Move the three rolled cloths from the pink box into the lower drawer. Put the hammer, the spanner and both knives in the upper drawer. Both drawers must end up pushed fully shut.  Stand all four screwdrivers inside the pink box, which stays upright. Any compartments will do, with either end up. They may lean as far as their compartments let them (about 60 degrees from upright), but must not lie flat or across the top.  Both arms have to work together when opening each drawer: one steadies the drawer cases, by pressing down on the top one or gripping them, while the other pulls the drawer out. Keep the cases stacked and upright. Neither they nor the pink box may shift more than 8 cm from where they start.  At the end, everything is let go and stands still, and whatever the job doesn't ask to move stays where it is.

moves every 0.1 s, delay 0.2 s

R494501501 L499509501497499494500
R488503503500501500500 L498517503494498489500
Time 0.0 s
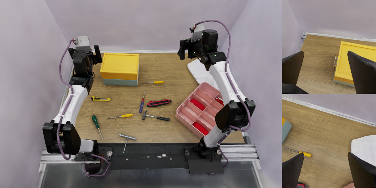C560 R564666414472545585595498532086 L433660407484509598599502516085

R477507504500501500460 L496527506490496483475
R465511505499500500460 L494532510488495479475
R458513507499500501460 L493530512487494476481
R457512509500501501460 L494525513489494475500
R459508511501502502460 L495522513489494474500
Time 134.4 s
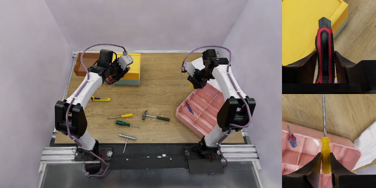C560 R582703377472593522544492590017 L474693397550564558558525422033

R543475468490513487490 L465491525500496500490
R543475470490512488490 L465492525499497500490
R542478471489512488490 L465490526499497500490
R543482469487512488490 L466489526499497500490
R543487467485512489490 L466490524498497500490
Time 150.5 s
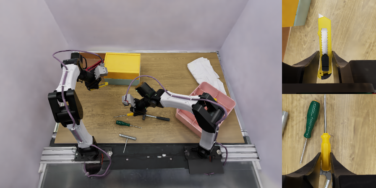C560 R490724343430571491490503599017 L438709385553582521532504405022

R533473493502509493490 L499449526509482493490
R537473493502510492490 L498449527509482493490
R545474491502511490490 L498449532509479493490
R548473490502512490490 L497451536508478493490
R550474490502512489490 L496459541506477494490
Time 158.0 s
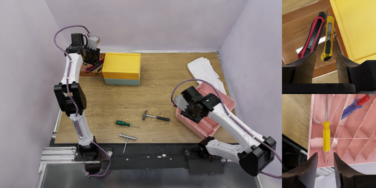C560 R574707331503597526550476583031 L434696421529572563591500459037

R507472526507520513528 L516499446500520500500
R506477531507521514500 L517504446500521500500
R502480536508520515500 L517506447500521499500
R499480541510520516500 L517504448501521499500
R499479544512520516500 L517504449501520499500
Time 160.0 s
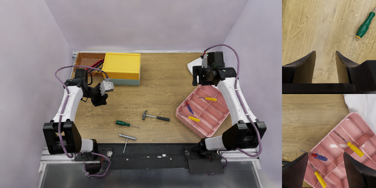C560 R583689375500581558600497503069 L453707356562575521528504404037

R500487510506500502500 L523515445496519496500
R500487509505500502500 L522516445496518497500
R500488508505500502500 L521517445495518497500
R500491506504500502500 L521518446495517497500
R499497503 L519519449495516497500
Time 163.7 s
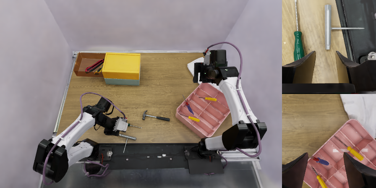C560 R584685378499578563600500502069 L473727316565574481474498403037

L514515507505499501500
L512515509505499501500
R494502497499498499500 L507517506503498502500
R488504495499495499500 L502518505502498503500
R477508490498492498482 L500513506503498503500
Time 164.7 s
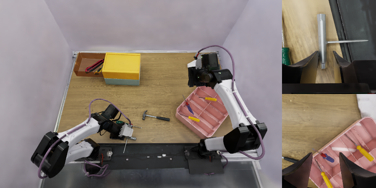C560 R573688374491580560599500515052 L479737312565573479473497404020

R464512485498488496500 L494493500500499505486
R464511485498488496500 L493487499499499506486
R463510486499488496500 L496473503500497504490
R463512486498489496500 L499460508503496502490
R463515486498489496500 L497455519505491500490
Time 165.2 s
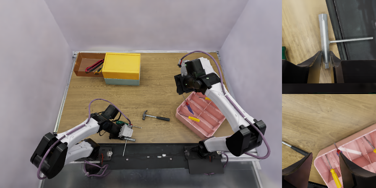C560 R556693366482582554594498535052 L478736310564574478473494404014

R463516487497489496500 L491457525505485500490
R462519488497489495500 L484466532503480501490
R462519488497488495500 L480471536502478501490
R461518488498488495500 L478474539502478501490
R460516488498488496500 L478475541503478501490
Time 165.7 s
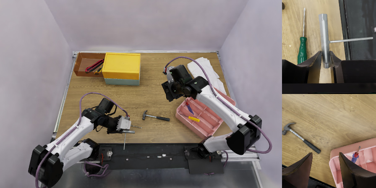C560 R541697359474584547586497552052 L476721318569572491488499401014

R460515489498488496500 L478476542503478501490
R459514490498488497500 L479477542503478501490
R457510491499488497500 L478478544503478501490
R455507491500487498500 L477478546503477501490
R453507490500487499500 L475478548504477501490
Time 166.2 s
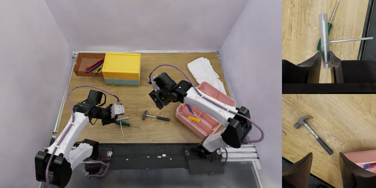C560 R527704351471588537575496566052 L469714332569571512517501401014

R454509489500486499500 L475478550505476502490
R455510488499486498500 L475477552506476502490
R455510487499485498500 L474476554506476502490
R454510486498484498500 L472475555506475502490
R455511485498484498500 L471475555506475502490
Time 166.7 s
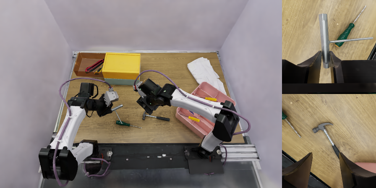C560 R511708345468590530563496578052 L461709345564571530543499410014

R455512485498483498500 L471475555506474503490
R456513484497483497500 L471475555506474503490
R456514483497483497500 L470474555506474503490
R457515482497483496500 L468474555506473503490
R460518481497483496500 L467473555505473503490
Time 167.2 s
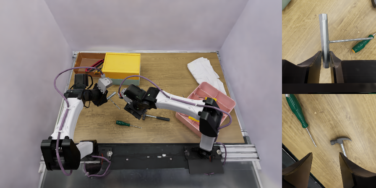C560 R494713340465591522548498587052 L453703359554571545566498425014

R462520482497483495500 L467473554505473503490
R468522485497484495500 L466473554505473503490
R472522488498486496500 L466473554506472503490
R483521492498489496500 L465473554505472503490
R489518494498491496500 L465473554505472503490
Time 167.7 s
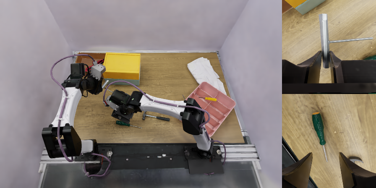C560 R478719335463592514533499594052 L445698374539573557584497446014

R494512496499494497500 L464474554505472503490
R496507497499495498500 L464476552505472504490
R497505496499496498500 L463478551504471504490
R497504496499496498500 L463480550503471504490
R498504497499496498500 L463481549502471503490
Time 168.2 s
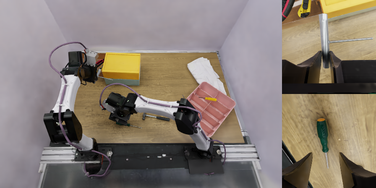C560 R475723334464593510528500596052 L436693390522574564596497471014

R498504497500496498500 L462484546501471503490
R499505497499497498500 L463487543500471503490
R501505497499498497500 L463489542499471504490
R501503497 L465489542500472504490
L466488544502474504490
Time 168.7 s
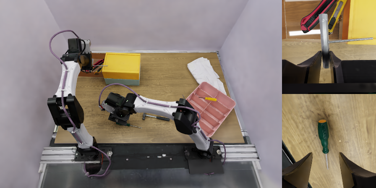C560 R474724334465593509525500597052 L428690407503575566600496499014

L467491540502475504490
L468493535501477505490
L470496528501479505490
R499498501 L476496517500484505490
R499498501 L478499511500485505490
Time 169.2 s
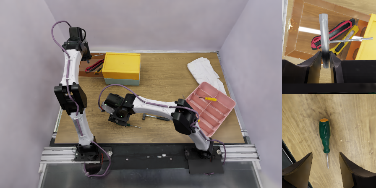C560 R475724333466594508524500597052 L421690424488576564597496522014

L480499509500486505490
L480499511501487505490
L481500511502488505490
L482501509501489505490
L483501506502490505490
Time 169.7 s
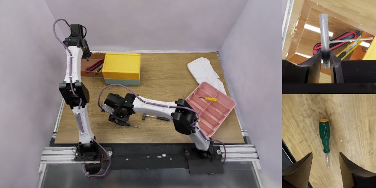C560 R475724333466594508524500597052 L418692428481578560594497533014

L483499506503491506490
L484501504503491506490
L485496505504492506490
L485488508507493506490
L486481510508494506490
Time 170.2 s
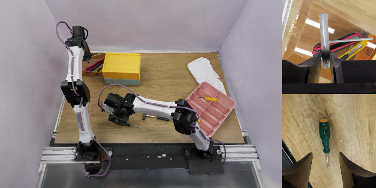C560 R475724333466594508524500597052 L417698428479581555592498538014

L486481509508495506490
L486481509508495506490
L486481508507495507490
L488482508507495506490
L490483506506496505490
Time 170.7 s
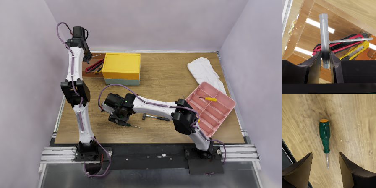C560 R475724333466594508524500597052 L416699429477581555592499540014

L493487505505498503490
L497491502503499502490
L499494500
L501495499
L502496498
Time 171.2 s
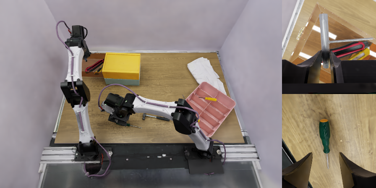C560 R474724333466594508524500597052 L413696431471576558590501544014

L502496498
L502496498
L502497498
L502499499
L502502499
L501504499
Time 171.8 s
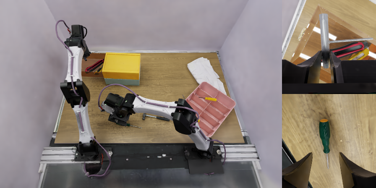C560 R474724333466594508524500597052 L413694431470575559590501544014

L501505499
L501504499
R496506500501498501500 L500510499
R491512501501496502500 L499515499500500499490
R487523501501495502500 L499523500
R484534501501494501500 L499525504
R483538500500495501500 L498522508505501500490
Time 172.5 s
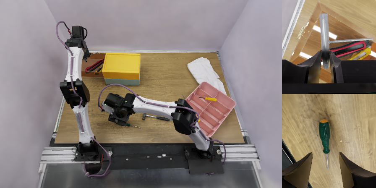C560 R474724333465593508523500597052 L413697429471577557590502544014

R484537499500496501500 L498521508505501500490
R487529498500497502500 L498517508505500500490
R489523498500498503500 L498511508505500500490
R493521497 L499507507504500500490
R497523496499498501500 L499507504
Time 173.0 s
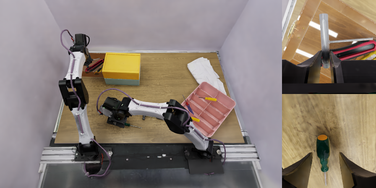C560 R470736335466594508521499598052 L413708428471578556590502544014

R499521495 L499504503
R500517495 L499503502
R500514495499498499460 L499499502502500500518
R501515495499498499460 L499498502502500500518
R503513495499499498460 L499497501501500500516
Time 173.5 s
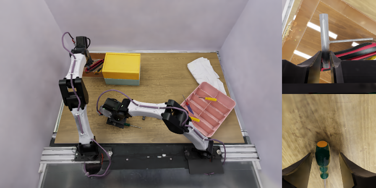C560 R469738335465593508520499598047 L413711429471577557590501544014

R505510494498499497475
R507504494498499497475 L501498494498500500500
R508497493498499496475 L503494488496500499500
R505483495499499498490 L505482484496500499500
R502469497499500500490 L508470480496501499500
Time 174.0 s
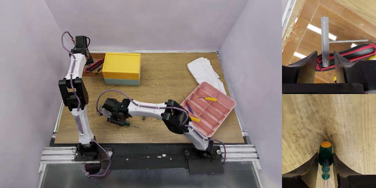C560 R469738335464593508520500598026 L413710429471576559590501544031

R506459501501501503490 L511459482498504500500
R514455503502502504490 L513450486501506500500
R529456505502503504490 L521457481500513501500
R537456507502505505490 L529469476498520502500
R543460511503506505490 L538486469495525502500
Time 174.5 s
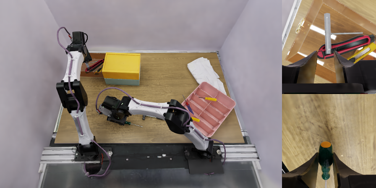C560 R471732334466594507520500598026 L414697425472575560590500543031

R544466514503506506490 L544500466493528502500
R543472514503506506490 L546509468492529502500
R540474513503505507490 L545511472493530502500
R538474514504505508490 L545511476495530503500
R537474514504504509490 L544510476497529502500
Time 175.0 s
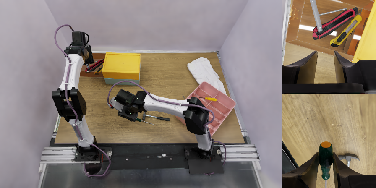C560 R487720336464593510527499596026 L425689413486576564598502519031

R538475513504504509490 L544510476497529502500
R537476512504504509490 L544510476498529502500
R537478512504503509490 L544511477498529502500
R537479511503503510490 L544514476498529502500
R538480511503503510490 L544516476497529502500
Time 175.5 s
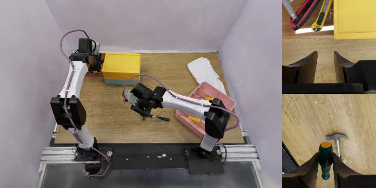C560 R504712341461590516534498594026 L439691402505578563599504487031

R538481510503503510490 L543517476497529502500
R537481509504502510490 L543518476497529502500
R536482508504502511490 L543519475497529501500
R537483508504502511490 L543520474497529501500
R537484508504502511490 L543520473497529501500
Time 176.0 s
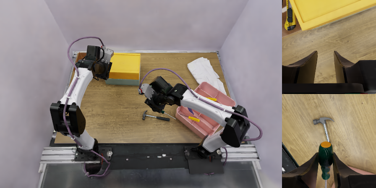C560 R520705345455586522541499591026 L453695392521579557590506458031

R536484508504501511490 L543520473497529501500
R536485506504501511490 L542519473497529501500
R536486505504500511490 L542519472496529501500
R536487503503500511490 L542520471496529501500
R535488502504500511490 L542521470496529501500
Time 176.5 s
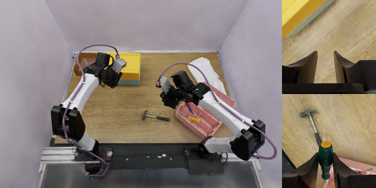C560 R536698350447579531549499587026 L466700382536581546573507432031

R535489502504499512490 L541522468495529501500
R534490501504499512490 L540521468495528501500
R534489501505499512490 L540521467496528501500
R532489501506499512490 L540523466495528502500
R532490501506498513490 L539525465494528502500
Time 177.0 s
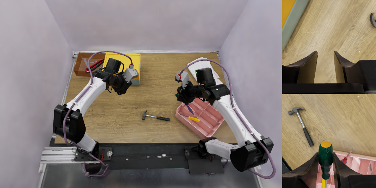C560 R553692355442570541557500582026 L480704372547582532548507413031

R532490501507498513490 L539525467494528502500
R531490502508498513490 L538529466493528502500
R530490502509498513490 L537534465492528503500
R530491504509499512490 L536537464491527504500
R529493505509499512490 L534537466491525504500
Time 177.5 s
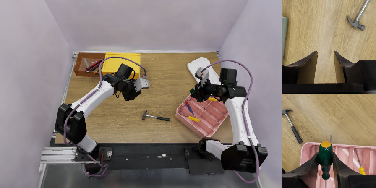C560 R571688358439560552565500576026 L494707362554582518520509402031

R525494505509499511490 L530534470491523504500
R519492504509498509490 L525531474492520504500
R507491502508497507490 L517524482493514503500
R504493501507497507490 L515520484494512502500
R503496499506497507490 L514518486494511502500
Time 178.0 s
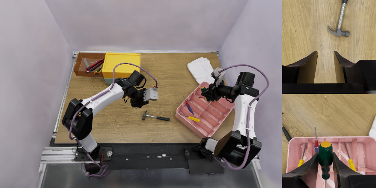C560 R586688360438551560570501571026 L504715353553585501494505400031

R506499499505499507490 L515519486493511502500
R505501499504499507490 L515520486493511502500
R502501499504498507490 L514518488494510501500
R498501498503498507490 L512513490494508501500
R497503497503498507490 L512513491494507501500
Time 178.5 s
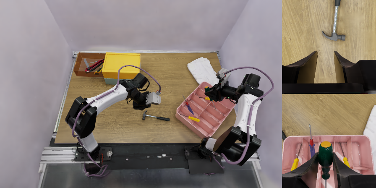C560 R590688361438547563571499571026 L507718351552586496486504401031

R496505496502498507490 L512515491494507501500
R496508494502499507490 L512517490494507501500
R495508495501499507490 L511516490494507501500
R494506495501498507490 L510515490494506501500
R494501498502498506490 L508514491494505501500
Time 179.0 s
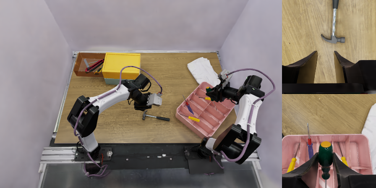C560 R592690360438546564571499570026 L508720350552586494482504402031

R494500498503498506490 L507513491494505501500
R494501498502498506490 L507513491494505501500
R494501498502499506490 L507513491494504502500
R494501498501499505490 L506511492494504502500
R496500499501499504490 L503506494496502501500
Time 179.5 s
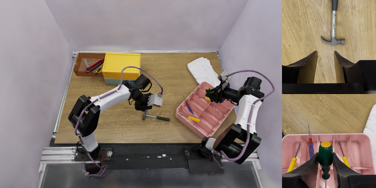C560 R591690360437544563571499571026 L510721350552585492480503402031

R498498500 L500500496
R499498501 L498498497
L497498498
L497498499
L498498500
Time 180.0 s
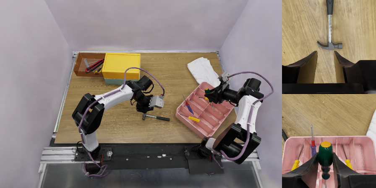C560 R590690360434541563570502572026 L511724348551585487477499403031

L499498501
L500498501
L500498501
L500498501
L500498501
L500498501
L500498501
L500498501
hold
R503507499501499498490 L506503501502499499500
R506512498502499497490 L513508501503498498500
R510523496502498497490 L519518497502499498500
R514531494502499497490 L522528492
